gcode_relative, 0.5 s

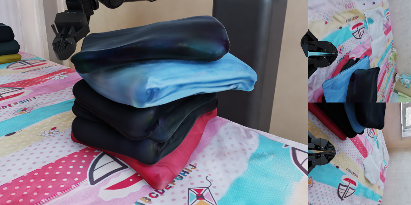R 418 -275 152, 68 53 -50, 61 -79 -1, 0. L 338 295 235, 66 -49 -57, -58 -81 2, 0. Camera 856 452 331, -69 -64 -36, -68 73 0

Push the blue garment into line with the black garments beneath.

T1 G91 G1 X-38.9 Y29.6 Z-14.4 A1.7 B-1.4 C12.2 S0.0
T2 G91 G1 X-16.6 Y-17.8 Z-29.7 A0.0 B-0.3 C-10.8 S0.0
